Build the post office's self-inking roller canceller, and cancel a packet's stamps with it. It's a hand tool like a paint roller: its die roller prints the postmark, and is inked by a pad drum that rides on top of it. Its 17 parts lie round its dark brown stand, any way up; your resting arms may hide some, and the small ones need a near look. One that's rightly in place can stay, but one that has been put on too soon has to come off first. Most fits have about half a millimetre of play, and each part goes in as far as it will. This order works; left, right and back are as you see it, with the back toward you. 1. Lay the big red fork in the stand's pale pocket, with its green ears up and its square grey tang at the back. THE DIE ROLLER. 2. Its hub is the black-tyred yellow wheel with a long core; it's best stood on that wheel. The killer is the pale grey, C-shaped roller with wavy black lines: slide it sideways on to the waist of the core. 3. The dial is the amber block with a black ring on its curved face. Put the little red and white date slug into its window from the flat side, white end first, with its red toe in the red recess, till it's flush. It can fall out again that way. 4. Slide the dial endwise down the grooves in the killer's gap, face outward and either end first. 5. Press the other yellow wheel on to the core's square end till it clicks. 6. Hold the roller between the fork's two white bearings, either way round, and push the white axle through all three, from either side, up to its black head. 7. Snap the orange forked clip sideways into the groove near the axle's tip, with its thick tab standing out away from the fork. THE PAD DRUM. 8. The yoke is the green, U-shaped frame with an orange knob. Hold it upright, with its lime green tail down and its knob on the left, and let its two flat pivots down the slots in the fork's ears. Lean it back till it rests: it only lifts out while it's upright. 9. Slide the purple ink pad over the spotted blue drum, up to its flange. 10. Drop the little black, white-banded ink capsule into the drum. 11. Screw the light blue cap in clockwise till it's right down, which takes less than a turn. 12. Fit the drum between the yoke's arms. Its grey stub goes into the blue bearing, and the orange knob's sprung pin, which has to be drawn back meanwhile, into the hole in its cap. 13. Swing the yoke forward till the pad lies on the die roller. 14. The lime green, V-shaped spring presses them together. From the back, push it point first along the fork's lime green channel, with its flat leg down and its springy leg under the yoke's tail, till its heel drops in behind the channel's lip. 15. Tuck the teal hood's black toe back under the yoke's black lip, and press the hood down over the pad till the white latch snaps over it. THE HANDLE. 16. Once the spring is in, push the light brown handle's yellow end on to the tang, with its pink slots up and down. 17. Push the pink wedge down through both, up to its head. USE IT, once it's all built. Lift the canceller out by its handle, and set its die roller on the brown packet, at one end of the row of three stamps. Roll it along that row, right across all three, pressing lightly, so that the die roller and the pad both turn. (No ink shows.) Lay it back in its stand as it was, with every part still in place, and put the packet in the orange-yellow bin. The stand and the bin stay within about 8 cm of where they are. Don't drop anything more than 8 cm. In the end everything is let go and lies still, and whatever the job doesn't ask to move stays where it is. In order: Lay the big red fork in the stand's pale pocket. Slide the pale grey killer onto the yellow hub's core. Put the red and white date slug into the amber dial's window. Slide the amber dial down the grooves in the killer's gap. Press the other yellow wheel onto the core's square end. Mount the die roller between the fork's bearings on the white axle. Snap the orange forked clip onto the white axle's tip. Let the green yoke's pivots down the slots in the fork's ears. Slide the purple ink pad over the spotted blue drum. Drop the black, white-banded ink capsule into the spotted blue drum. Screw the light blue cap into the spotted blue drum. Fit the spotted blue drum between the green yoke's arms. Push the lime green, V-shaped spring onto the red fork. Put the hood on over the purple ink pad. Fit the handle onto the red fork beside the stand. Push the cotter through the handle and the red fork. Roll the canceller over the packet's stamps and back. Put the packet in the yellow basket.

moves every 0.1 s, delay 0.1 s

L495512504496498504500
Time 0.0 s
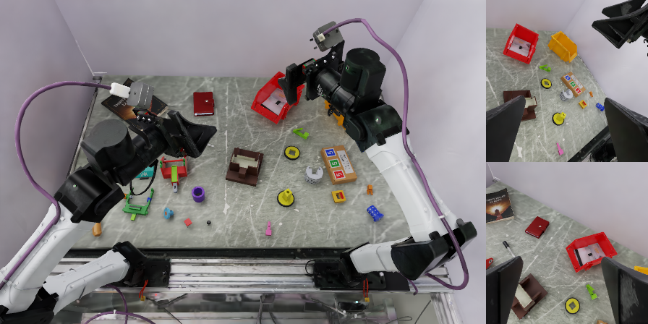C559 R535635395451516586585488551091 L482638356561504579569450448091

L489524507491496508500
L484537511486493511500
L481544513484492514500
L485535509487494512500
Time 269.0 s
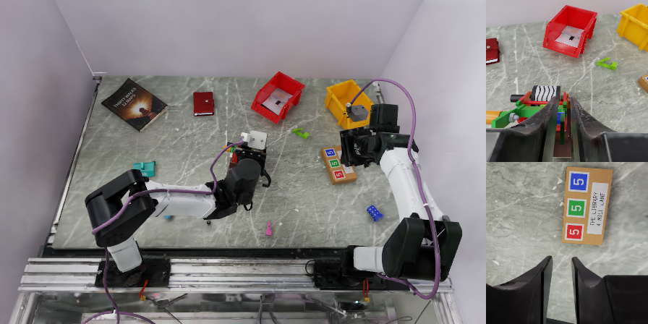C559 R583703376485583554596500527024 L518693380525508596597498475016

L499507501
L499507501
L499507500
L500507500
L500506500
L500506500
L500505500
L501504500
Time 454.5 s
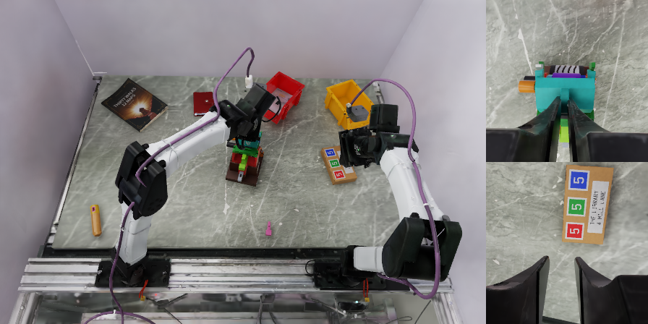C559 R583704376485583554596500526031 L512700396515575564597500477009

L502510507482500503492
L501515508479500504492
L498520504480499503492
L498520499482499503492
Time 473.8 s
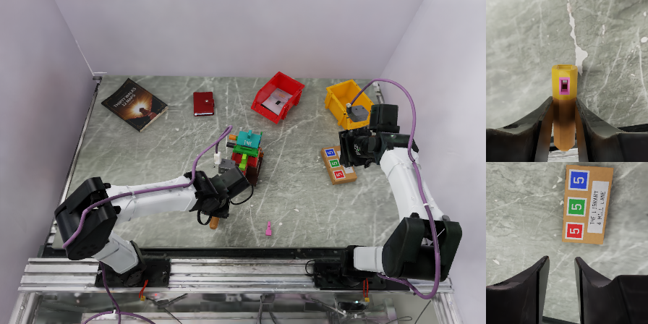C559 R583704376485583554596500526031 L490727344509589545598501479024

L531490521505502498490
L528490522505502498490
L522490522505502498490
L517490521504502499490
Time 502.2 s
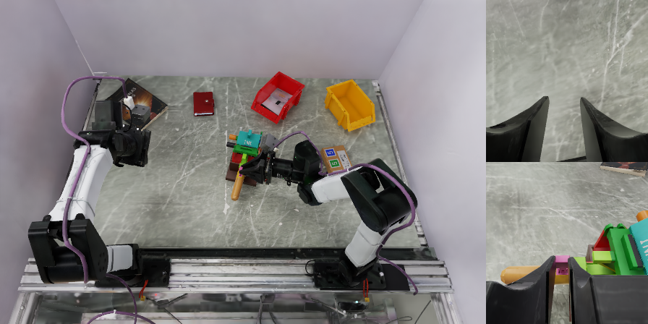C559 R505711371404511524524501597016 L432704375514583555597500475037

R500502500
hold
hold
R500501499500499499514
R500501500500499499509
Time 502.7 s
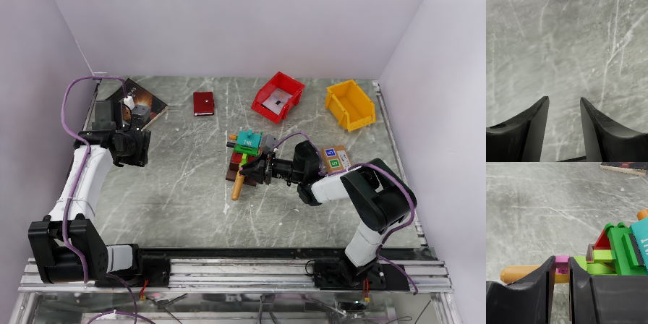C559 R505711371404511524524501597016 L432704375514583555597500475037

R500501500500499500508
hold
hold
hold
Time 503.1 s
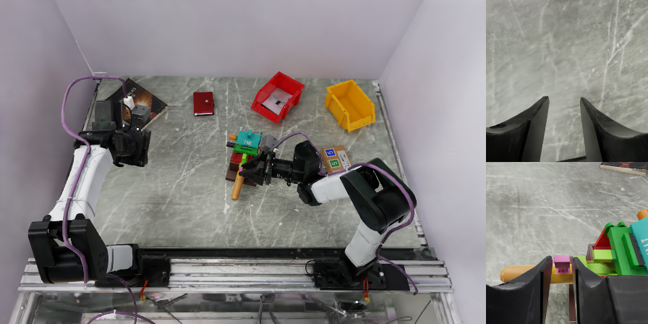C559 R505711371404511524524501597025 L432704375514583555597500475037

hold
R500491500
R500481500
R499472499
R500464499
R498464501499503496476
R498470503497506491476
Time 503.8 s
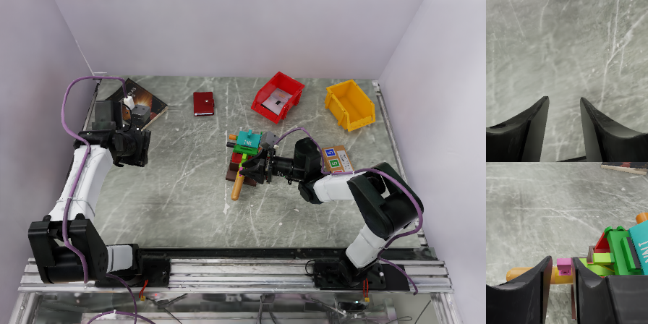C559 R505706370404512524524503597016 L432704375514583555597500475037

R498482502493510485485
R499492501491512481500
R501502501489514478500
R504506502488515476500
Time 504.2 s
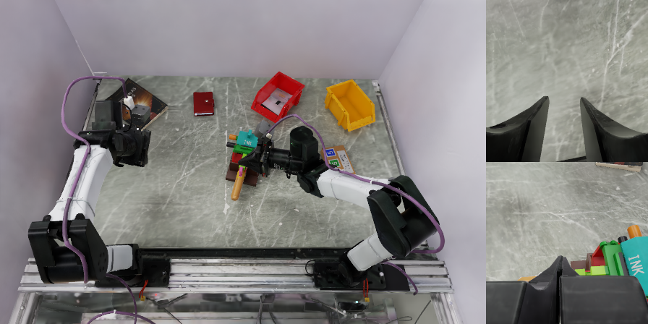C559 R503701371408527529532506595000 L432704375514583555597500475037

R505505502489515475500
R506502501489515476500
R507501501490515476500
R508504500489516476500
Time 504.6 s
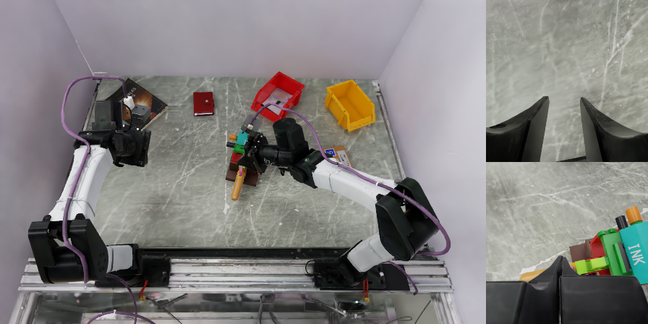C559 R502701372420549536545508589000 L432704375514583555597500475037

R508509500488516475500
R509512499486517475500
R509510498486517475500
R510507498487517476500
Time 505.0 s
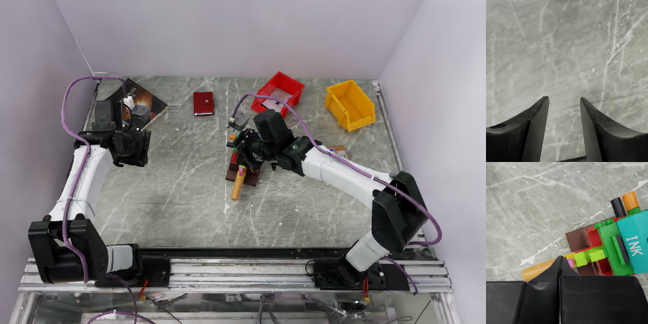C559 R502703373438569538556506582000 L432704375514583555597500475037

R511507497488517477500
R511508496489516478500
R512510495492512484500
R511510495495509490500
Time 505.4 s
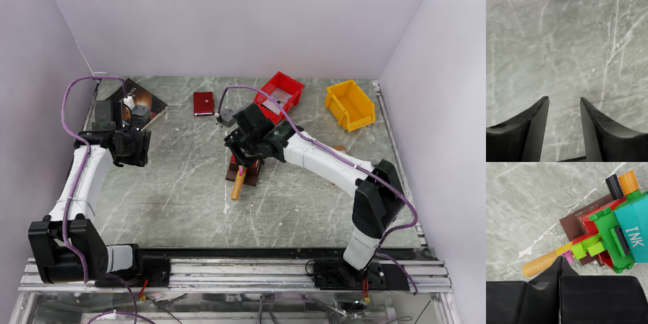C559 R502706373457583536566502575000 L432704375514583555597500475037

R510508495498506494500
R506505497500504497500
R503507498500503498500
R503507497
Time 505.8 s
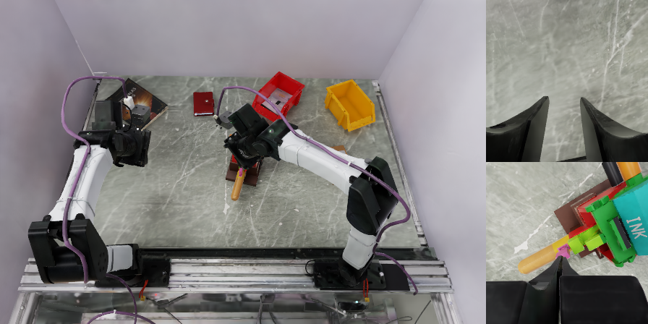C559 R504708372462585535569501573000 L432704375514583555597500475037

R502505498
R500503499
R500501499
hold
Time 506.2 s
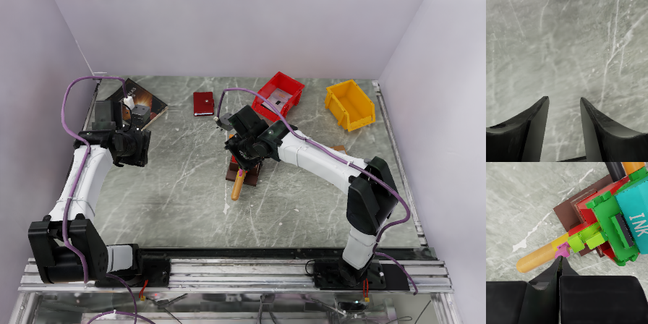C559 R504709372463586535569501572000 L432704375514583555597500475037

hold
hold
hold
hold
R499498501
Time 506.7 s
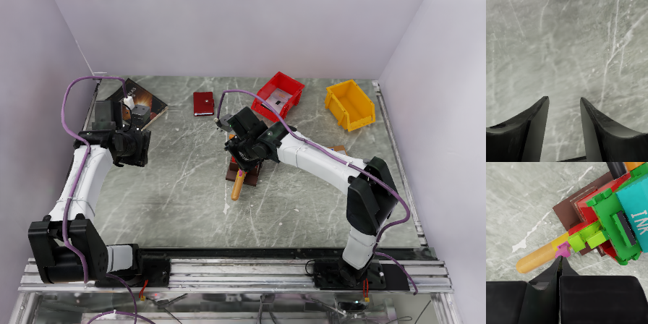C559 R504710372464586535570500571000 L432704375514583555597500475037

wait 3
R500504500
R500508500
R501512499
R501513498
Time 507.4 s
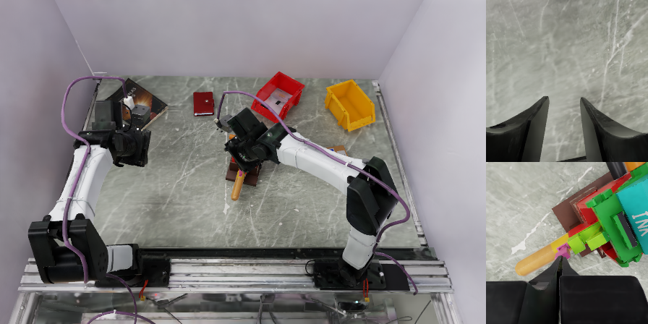C559 R504712372464586536570500571000 L432704375514583555597500475037

R501512498500500499500
R501510498
R501508499499500499500
R501509499
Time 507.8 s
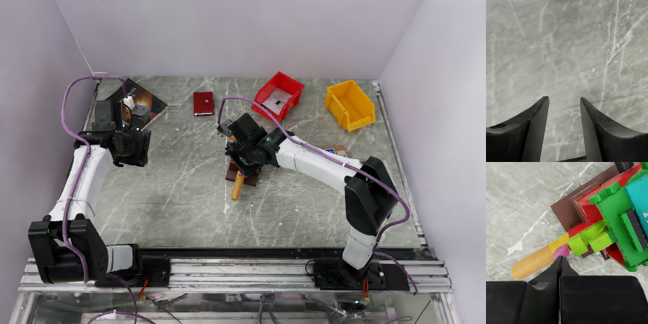C559 R505715371465586536570499571000 L432704375514583555597500475037

R502511499
R503514498498500498500
R503514498
R503513498498500498500
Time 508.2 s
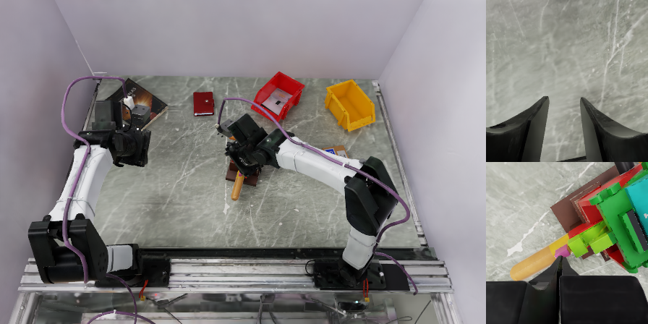C559 R505715371464586536570500571000 L432704375514583555597500475037

R503513498498500498500
R503513498498500498500
R503513498497500498500
R503513498497500498500
R503513498497500498500
R503513498497500498500
R503514498497500498500
R503513498497500498500
R503513498497500498500
R503513498497500498500
R503513498497500498500
R503514498497500498500
R503504497497500498500
R503495497497500498500
R503486497497500498500
R503477497497500498500
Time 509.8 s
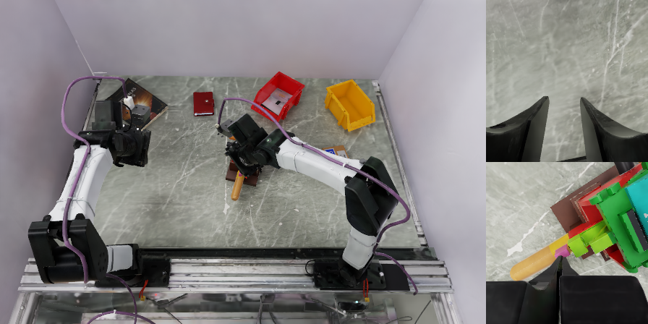C559 R505715371465587535570500571000 L432704375514583555597500475037

R501469499499501499500
R501467499500502500500
R502476496504509500540
R503483494508515501540
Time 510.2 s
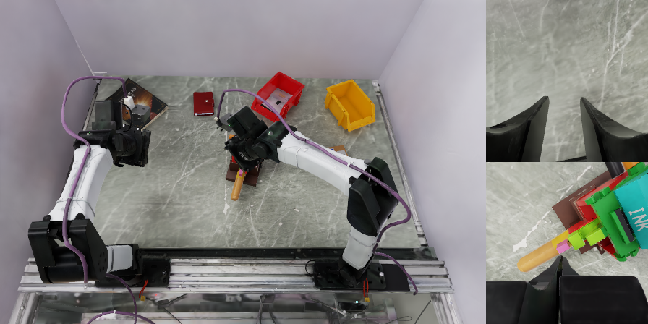C559 R505708371465586537572499569007 L432704375514583555597500475037

R503487493512520503535
R504487495514523505505
R503486501517525507500
R501486506518527508500
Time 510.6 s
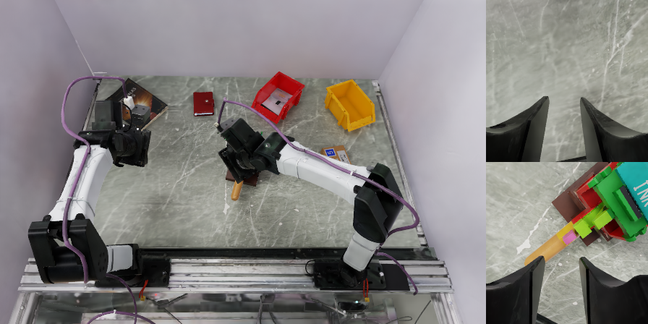C559 R505708367473583549582493557042 L432704375514583555597500475037

R501488506518527508500
R501488506518528508500
R503487506519528509500
R504487507520528509500
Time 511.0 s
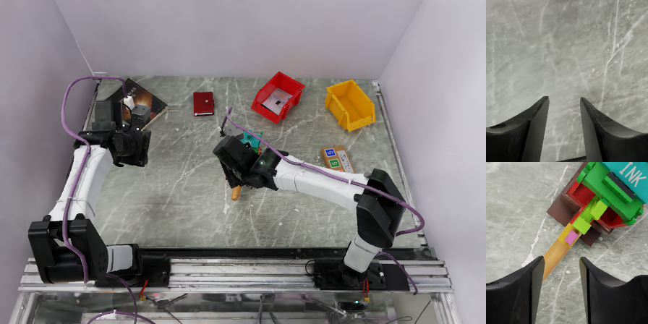C559 R503709366482573566593490536042 L432704375514583555597500475037

R505489506519528508500
R506489506519528508500
R506492506519529507500
R507498506518529505500
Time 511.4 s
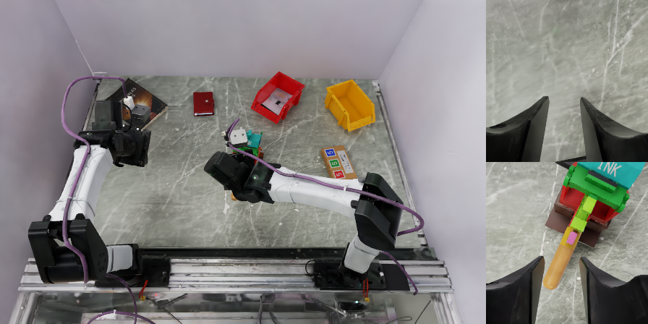C559 R502706365493560579599493513042 L432704375514583555597500475037

R508502505518529503500
R509500505518528503500
R510498507517525503500
R512499509516523503500
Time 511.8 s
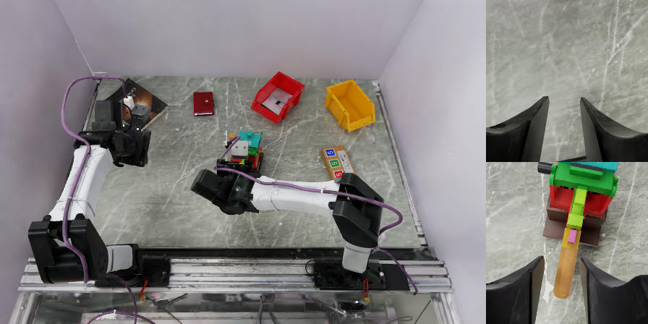C559 R502711365510550586599497489042 L432704375514583555597500475037

R513502512512516501500
R513504513509511499500
R511503512507506497500
R511501511505504496500
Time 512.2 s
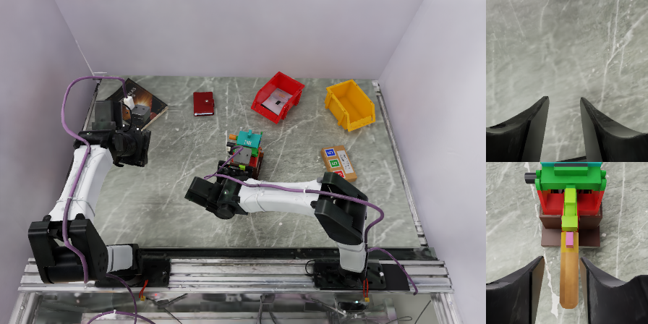C559 R502713366518544588598503478042 L432704375514583555597500475037

R511504510504503495500
R512507510503503494500
R513508511503503494500
R513509512503503493500
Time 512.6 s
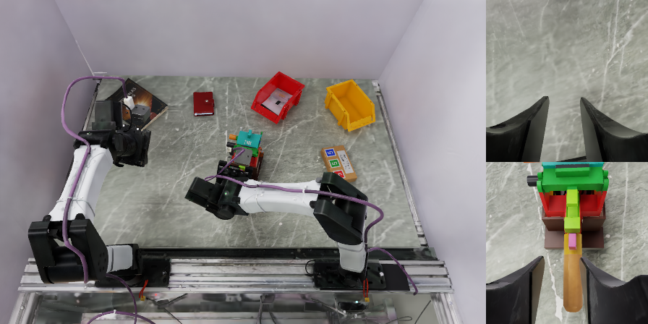C559 R502714367518543588597506478042 L432704375514583555597500475037

R513510512503503493500
R512507510502502492500
R513504508502502492500
R513501507502502492500
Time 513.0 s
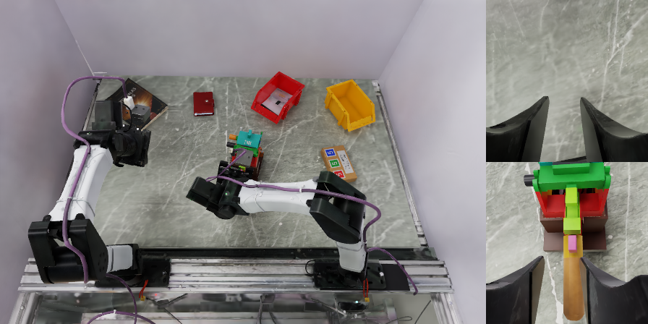C559 R502716368518543588597507477042 L432704375514583555597500475037

R513501507502502492500
R513501507502502491500
R514501506502502491500
R513501506501502492500
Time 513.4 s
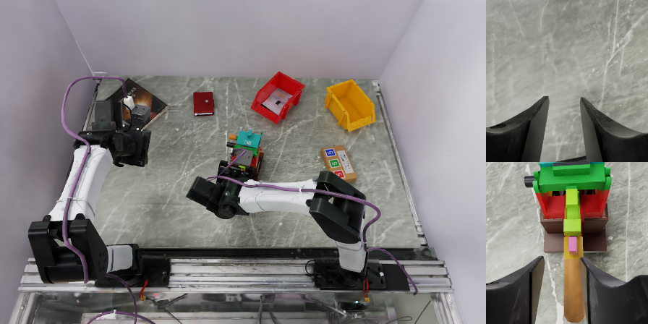C559 R503716369519542589597505476042 L432704375514583555597500475037

R510501503501501493500
R507500501500500495500
R503500499
R501501498
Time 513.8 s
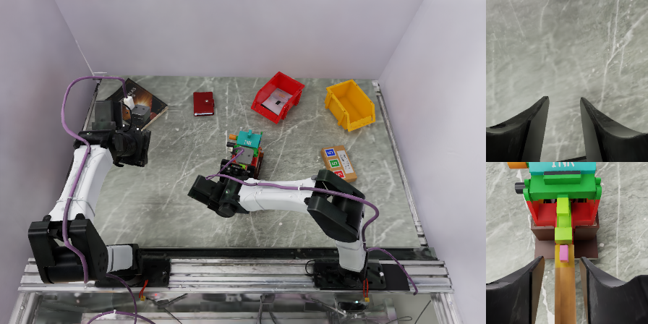C559 R505716370522540589597500476042 L432704375514583555597500475037

hold
hold
hold
hold
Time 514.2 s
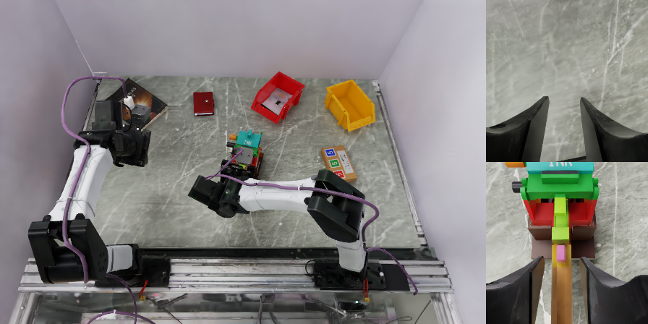C559 R506716370523540589597499476042 L432704375514583555597500475037

hold
R499506503
R500511506
R500512507
R499512508
R497509508
R496508508500500503500
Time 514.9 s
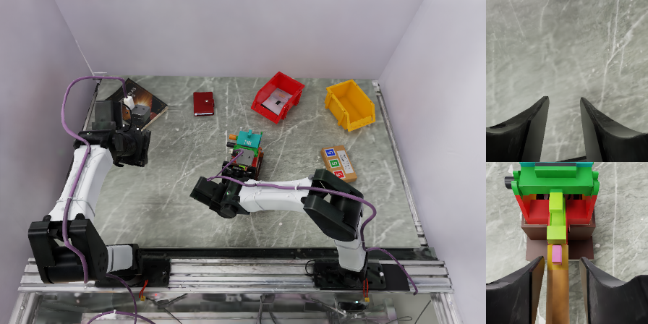C559 R507720371524540589597497475042 L432704375514583555597500475037

R496507506500500503500
R497508506
R497508506
R497509506
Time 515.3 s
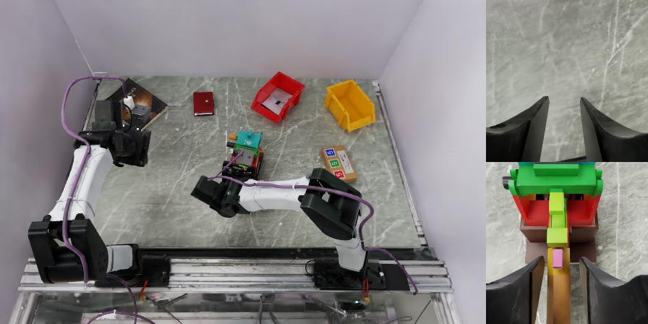C559 R507722373524539589597498475042 L432704375514583555597500475037

R497507506
R497505504
R496503503499499503500
R496502502499499503500
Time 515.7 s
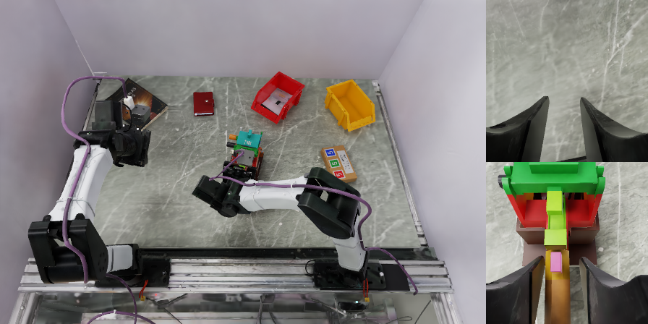C559 R507724374524539589597498475042 L432704375514583555597500475037

R496502502
R496502502
R496501501
R497502500
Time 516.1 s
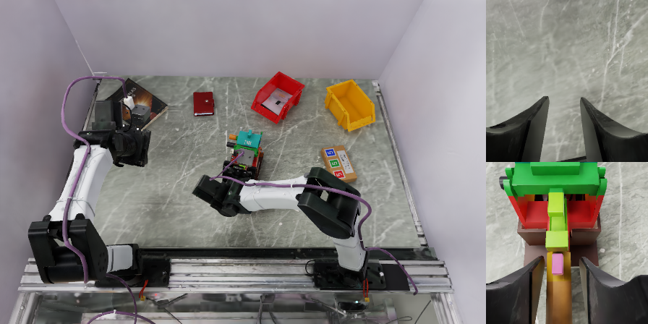C559 R507724374524539589597499475042 L432704375514583555597500475037

R497502499
R498501499
hold
hold
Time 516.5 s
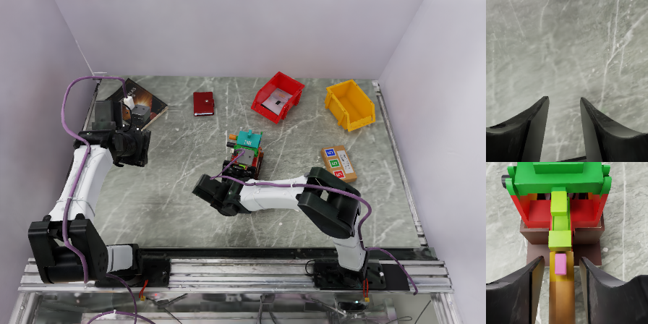C559 R506724374522540589597500476042 L432704375514583555597500475037

hold
R500499500501500500460
R501499500501500500460
R500499500501500500470
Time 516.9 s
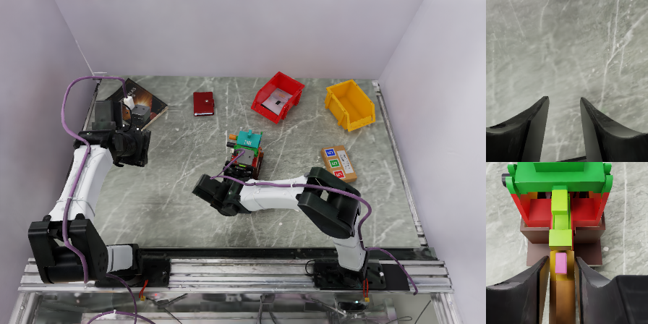C559 R506724374522541589597500476023 L432704375514583555597500475037

R500499500501500500478
R500499500501500500478
R500499500501500500478
hold
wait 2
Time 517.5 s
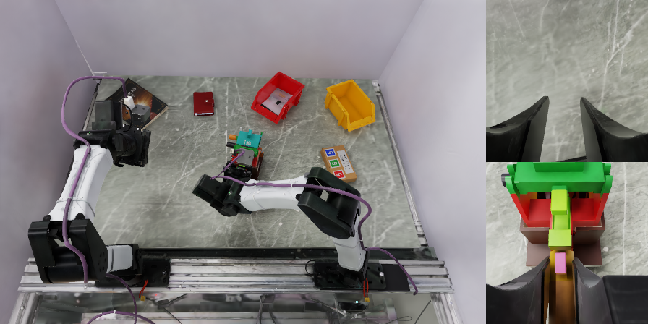C559 R506724374522540589597500476023 L432704375514583555597500475037

hold
R500492500
R500485500
R501479500
R501472500
R500466500
R499459501
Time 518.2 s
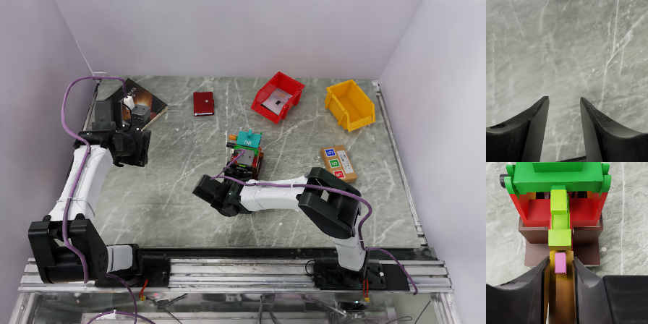C559 R507724374523541588597498476023 L432704375514583555597500475037

R499454501
R500449502502501502490
R500452502504501502490
R500455502505501502490
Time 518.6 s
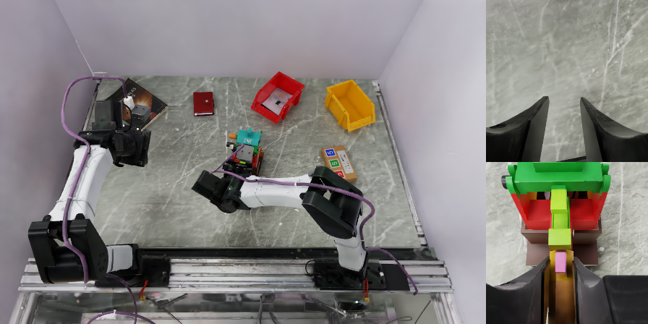C559 R507721374523544587597496476023 L432704375514583555597500475037

R501461502506501503490
R499464503506501503490
R498466504506501503490
R498467504506501503490
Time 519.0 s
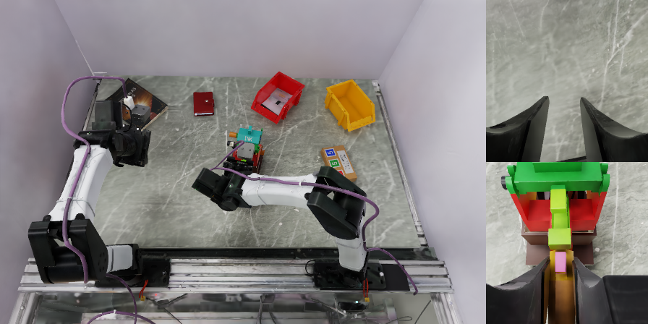C559 R508719373523545586597495477023 L432704375514583555597500475037

R497469504506501504490
R496474504506502504490
R498484504505502502490
R500495503504502500490
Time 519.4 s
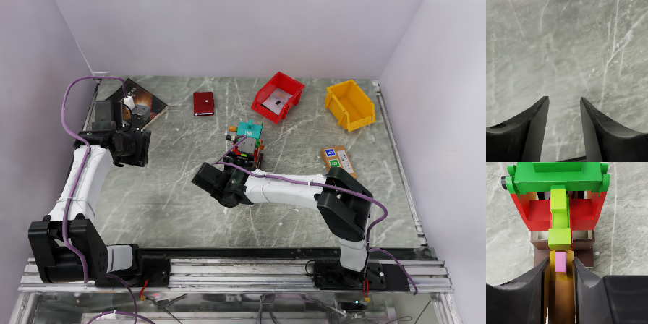C559 R506710374521543588597500476023 L432704375514583555597500475037

R502503501
R501505500
R501506500
R501507500
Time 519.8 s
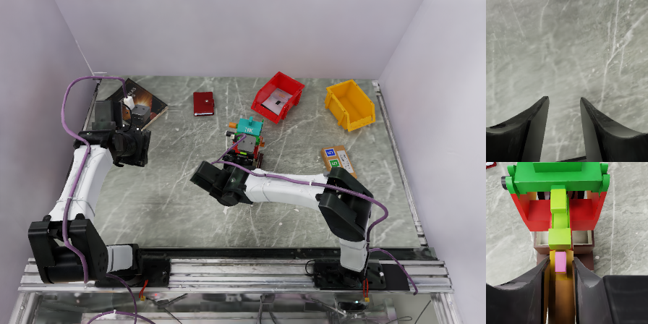C559 R506709374522540589597500476023 L432704375514583555597500475037

R501507500
R501507500
R501507500
R500507500
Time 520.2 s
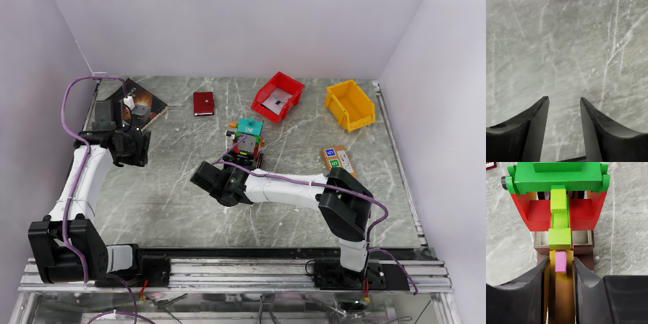C559 R507709374523540589597500475023 L432704375514583555597500475037

R500505500
R499504500
R500504500
R500504500
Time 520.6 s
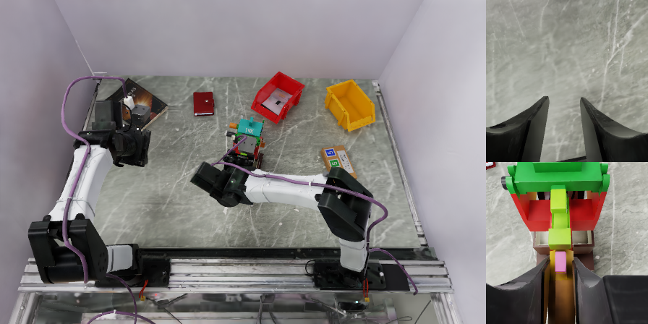C559 R507710374523540589597500475023 L432704375514583555597500475037

R500502500
hold
hold
hold
